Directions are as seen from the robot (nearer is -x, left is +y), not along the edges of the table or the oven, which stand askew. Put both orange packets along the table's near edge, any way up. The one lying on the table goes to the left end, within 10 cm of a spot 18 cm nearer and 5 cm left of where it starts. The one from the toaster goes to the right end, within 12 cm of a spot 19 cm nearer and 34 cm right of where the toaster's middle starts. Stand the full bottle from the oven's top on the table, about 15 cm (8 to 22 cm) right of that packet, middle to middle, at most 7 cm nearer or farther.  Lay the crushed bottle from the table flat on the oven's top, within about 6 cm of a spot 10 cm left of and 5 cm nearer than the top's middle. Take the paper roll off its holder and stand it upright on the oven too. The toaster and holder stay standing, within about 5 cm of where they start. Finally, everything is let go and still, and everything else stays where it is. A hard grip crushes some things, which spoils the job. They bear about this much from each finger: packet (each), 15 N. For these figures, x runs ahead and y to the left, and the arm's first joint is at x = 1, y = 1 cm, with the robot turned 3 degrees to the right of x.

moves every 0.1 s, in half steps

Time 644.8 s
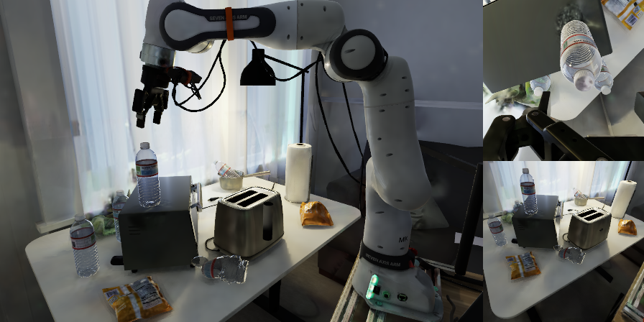C514 R431528455475597506478500402083e564482432

R505492503
R506494501
R506498499
R506502499
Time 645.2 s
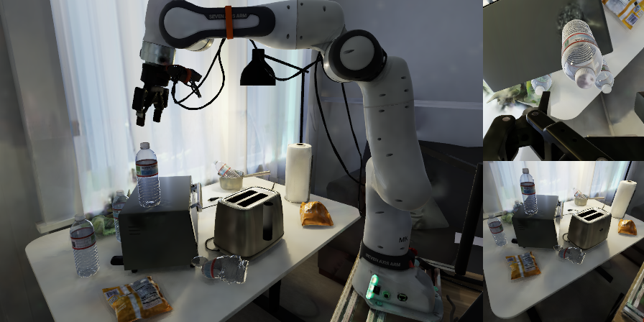C514 R431527455475597506478500402083e564482432

R506502499
R506502499
R506502499
R504502499
R505502497
R505502497
R504502499
R504500499
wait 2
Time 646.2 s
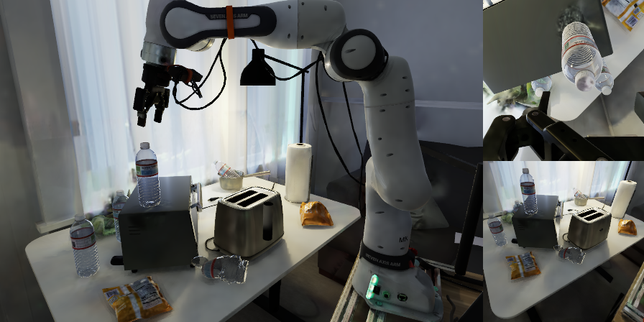C514 R432527455475597506478500402083e565481432

hold
hold
hold
hold
R494506501500500502486
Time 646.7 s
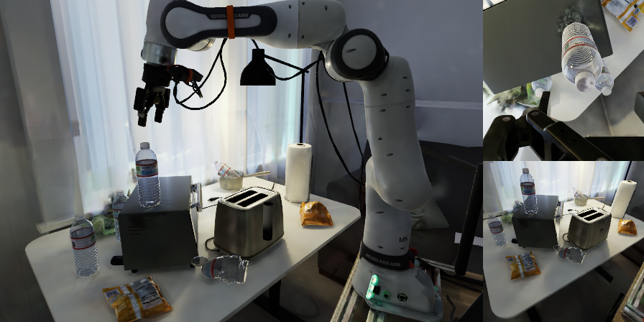C514 R432527455475597506478500402082e565481432

R494512501500500502486
R489528502500500502476
R485540503500500502487
R483552502500500502488
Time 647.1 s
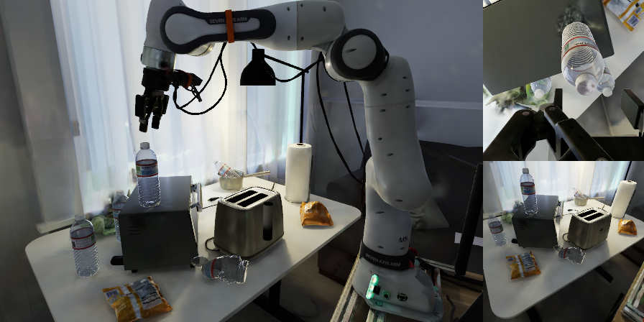C514 R431531455475597506478500402059e565481432

R481558504
R479558504
R478554505
R479544504
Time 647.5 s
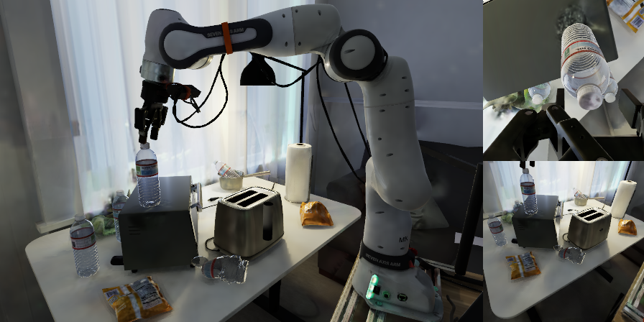C514 R429539456475597506478500402057e564482432

R481536504
R483526504
R485518503
R487510503
